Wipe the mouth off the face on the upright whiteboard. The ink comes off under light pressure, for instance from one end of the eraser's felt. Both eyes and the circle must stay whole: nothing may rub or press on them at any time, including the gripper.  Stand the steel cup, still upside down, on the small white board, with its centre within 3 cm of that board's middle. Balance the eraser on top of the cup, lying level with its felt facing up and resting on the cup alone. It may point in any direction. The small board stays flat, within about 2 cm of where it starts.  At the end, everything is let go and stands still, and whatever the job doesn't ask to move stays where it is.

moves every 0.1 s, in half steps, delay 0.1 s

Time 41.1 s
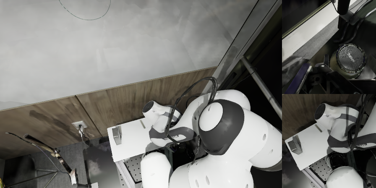C560 R557751310556577469451501413071e558598280

R497498497
hold
hold
hold
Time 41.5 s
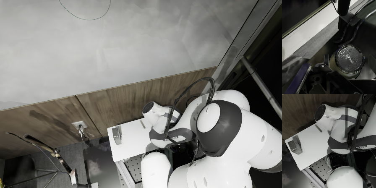C560 R557750310556577470452500412071e557597279

hold
hold
R498502501500502500460
R498502501500502500460
R498502501500502500460
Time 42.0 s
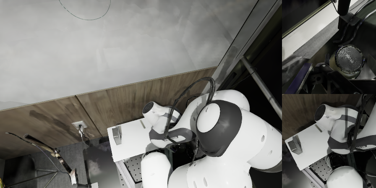C560 R557750310556577470452500412058e556597279

R498502501500502500460
R498502501500502500460
R498502501500502500460
R498502501500502500460
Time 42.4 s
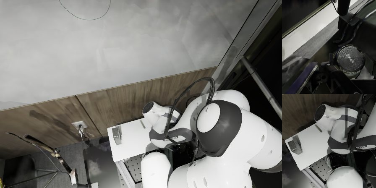C560 R557750310556577470452500412056e557597279

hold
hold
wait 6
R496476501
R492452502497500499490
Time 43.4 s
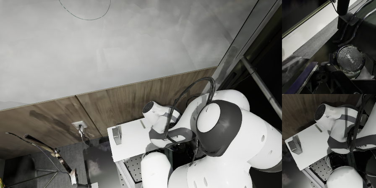C560 R556750310555577469451500413056e555595278

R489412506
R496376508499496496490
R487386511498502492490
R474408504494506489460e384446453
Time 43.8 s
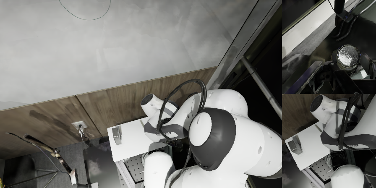C560 R551738315552579468447500415036e547590273

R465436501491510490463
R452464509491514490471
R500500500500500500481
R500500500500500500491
